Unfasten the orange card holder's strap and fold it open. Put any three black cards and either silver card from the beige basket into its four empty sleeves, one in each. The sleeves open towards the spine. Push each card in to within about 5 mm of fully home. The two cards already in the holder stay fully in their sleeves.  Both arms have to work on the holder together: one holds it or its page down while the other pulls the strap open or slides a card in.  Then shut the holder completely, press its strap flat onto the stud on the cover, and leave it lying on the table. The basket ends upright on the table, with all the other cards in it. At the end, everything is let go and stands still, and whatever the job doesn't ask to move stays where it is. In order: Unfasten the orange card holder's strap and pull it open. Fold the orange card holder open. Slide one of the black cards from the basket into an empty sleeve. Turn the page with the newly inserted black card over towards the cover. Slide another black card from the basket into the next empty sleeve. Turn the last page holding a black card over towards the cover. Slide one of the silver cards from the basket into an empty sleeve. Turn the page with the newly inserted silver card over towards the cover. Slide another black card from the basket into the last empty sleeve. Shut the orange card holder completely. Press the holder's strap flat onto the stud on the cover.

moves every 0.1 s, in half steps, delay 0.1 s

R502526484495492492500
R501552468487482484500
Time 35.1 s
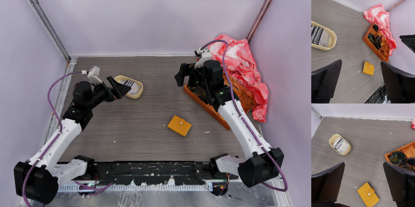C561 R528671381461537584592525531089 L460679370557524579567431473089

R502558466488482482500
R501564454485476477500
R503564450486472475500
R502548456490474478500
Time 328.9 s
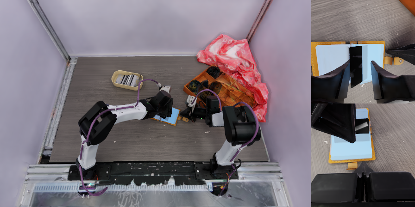C561 R528738365414535537539498592000 L511737368540574555591475467043

R503510493493502497500 L488500503
R503510493493502497500 L495498503
R503510493493502497500 L503496501
R503510493493502497500 L503496501
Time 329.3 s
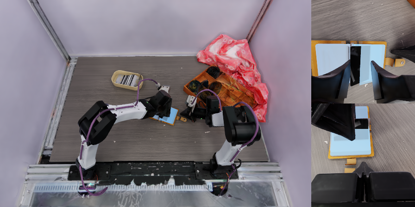C561 R528738365414535537539498592000 L509737368537575555592477468043

R503510493493502497500 L503496501
R503510493493502497500 L503496501
R503510493493502497500 L503496501
R503510493493502497500 L502496499
R503510493493502497500 L503496501
R503510493493502497500 L501496502
R503510493493502497500 L502496499
R503510493493502497500 L502496499
R503498493493502497500 L498492501
R503486493493502497500 L497486502
R493484497493504497500 L492484503
R485484503496504498500 L493482504
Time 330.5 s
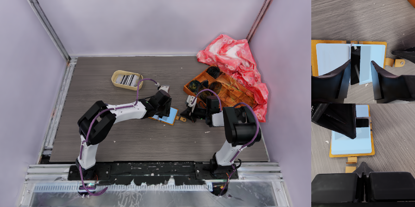C561 R529738364414537536539501592000 L508737369536575555593478470043

R483484511 L498484501
R479482516 L502488499501506497500
R475480516506502498500 L503490498502506496500
R471480519509502499500 L503492498502506496500
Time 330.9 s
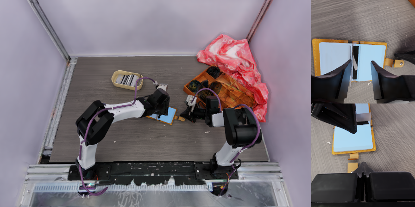C561 R528738364415538536541504591000 L506736370535576555593478471043

R475480521509502499500 L506492498501506494500
R478482521509502499500 L509492499501506494500
R478486521509500499500 L512492497501508494500
R480486520512500500500 L514492496501508494500
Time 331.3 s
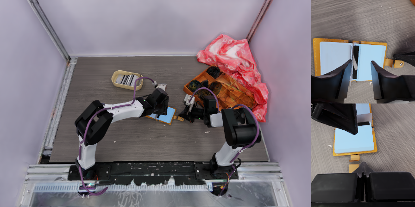C561 R526738364416539537542506590000 L505736370534576555593478472043

R483486521512498500500 L514492496501508494500
R485484521512500500500 L516492495501508494500
R489484519512498500500 L516492495501508494500
R489484519512498500500 L517492496501506494500
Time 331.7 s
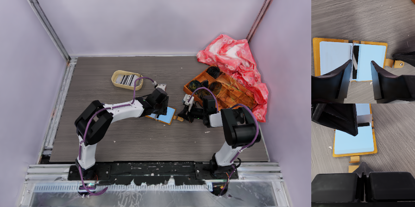C561 R525738364416539537542506590000 L505736370535576555593478471043

R489484519513498499500 L515490497501504494500
R489484519512498500500 L514490500503504493500
R490486518512500500500 L513490501504502495500
R492486517510500501500 L513490501
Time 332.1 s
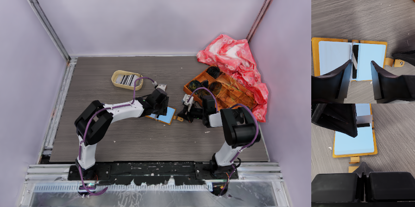C561 R524738364416539537542505591000 L505736370536576554593478469043

R495486518509500499500 L511492502
R498486516507500500500 L507494503
R499486513507500500500 L504496502
R500486512506500501500 L503496501
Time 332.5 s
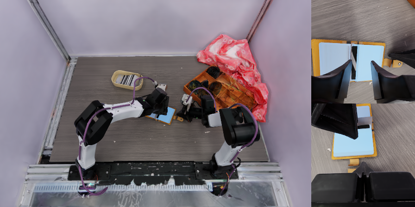C561 R524738365416540537542504591000 L506735370537575555592477469043

R501486509506500501500
R500486507506498501500
R499488506507498503500
R499488506507498503500
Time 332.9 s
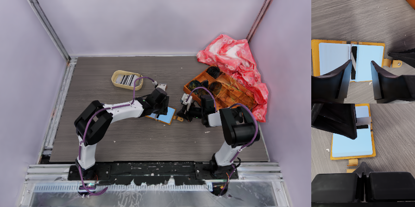C561 R524738366416540538543503590000 L506735370537575555592477469043

R498488504
R498488504
R497490502
R498490501
R497492499
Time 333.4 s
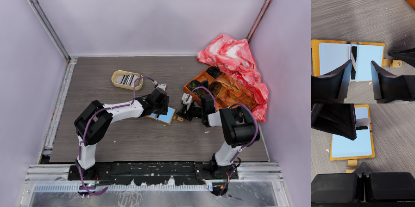C561 R524737366416539538542502591000 L506735370537575555592477469043

R499494498
R498496497
hold
hold
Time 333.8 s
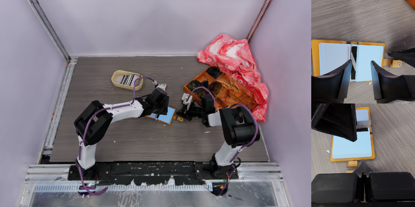C561 R523736366415538538541502591000 L506735370537575555592477469043

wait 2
R501504497
R501504497
R497498499497504499500 L501496502
R494492502497508499500 L500492500
R488492503497508499500 L500492500
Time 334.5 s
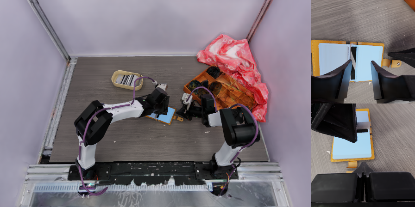C561 R523735366415537538542501591000 L506734370538574556592477469043

R483498506497508499500 L496494498
R481508508496508498500 L496498498
R483512511495508496500 L495502496
R490518511495508496500 L495506496
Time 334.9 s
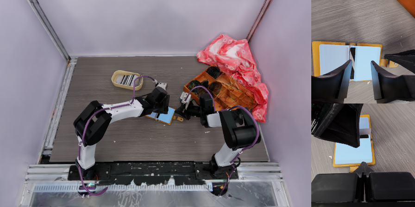C561 R520733367415536539542500591000 L507733371538574556592476469043

R497524509495508496500 L495506496
R500528512495508496500 L495506496
R501530509493506497500 L495506496
R502532506493506497500 L492506498
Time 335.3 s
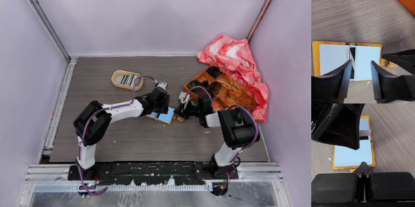C561 R519734367416536540543500590000 L506733371538574556592477469043

R500530504493506497500 L488504500
R500528504496506498500 L489506502
R500530504495506496500 L489510502
R501528502493506497500 L489514502
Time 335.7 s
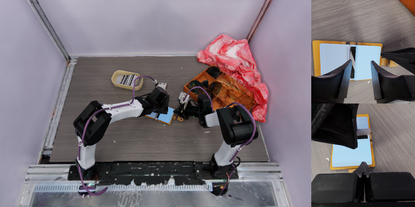C561 R519735368416536540543499590000 L506733370538574556592477469043

R502528499493504497500 L489520502
R503524498493504497500 L489522502
R502524496493504497500 L489524502
R502524496491504497500 L489526502
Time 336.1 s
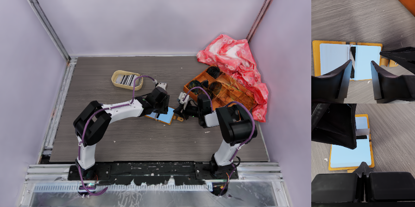C561 R519736369416535541543499590000 L506733370538574556592477469043

R502524496491504497500 L489524502
R502524496491504497500 L489524502
R502516496493504497500 L489524502
R502514496495504496500 L489524502
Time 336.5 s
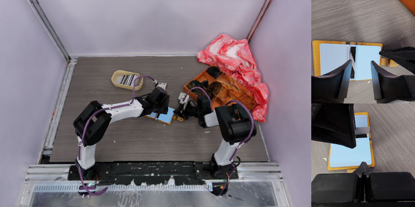C561 R519737369416536541544500590000 L506733370538574556592477469043

R502514496495504496500 L493520500
R504514495493502497500 L497514502
R504514495494502499500 L498510504
R503512493 L497512502
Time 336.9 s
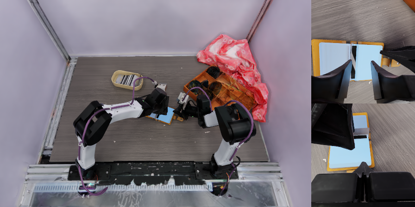C561 R519737369416536541544500590000 L506734370538574556592476469043

R503512493 L496512500
R505512492 L494512499
R505512492 L496512498
R505510492 L496510498
R505510492 L499510498
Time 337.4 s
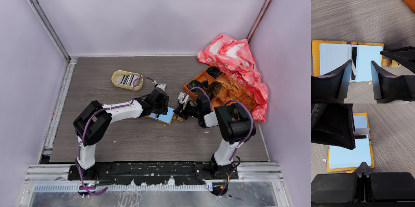C561 R519737369416536541544500590000 L505735370538574556592476469043

R505512492 L499506498
R503510493
R503510493
R504508495
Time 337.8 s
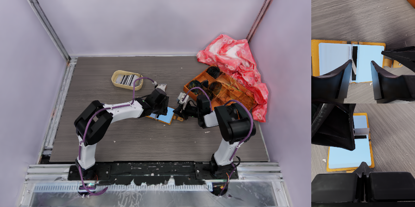C561 R519737369416536542544499590000 L505736370538574555592477469043

R503508493
R503508493
R504508495
R503508493
R503508493
R503508493
R503508493
R501508494
R501508494
R501508494
R501508494 L502502499
R501508494 L505502497
R501508494 L509502496
R504508495 L513502494
R504508495 L516502495
R501508494 L520502494
R500508493 L523500492
R500508493 L524496494
